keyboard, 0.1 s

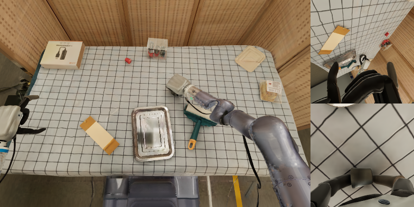R 120 719 374, 0 100 0, -73 0 68, 27, tips -2 96 115, -16 120 140, -25 79 102, -36 78 79, -53 79 71. L -406 533 185, 68 58 44, -15 -48 86, 101, tips 44 65 135, 55 155 135, 54 77 86, 61 79 67, 72 81 52. Camera 732, 2 92 40, 100 -2 0

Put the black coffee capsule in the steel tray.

R> a3 r10 s7 l1 x27
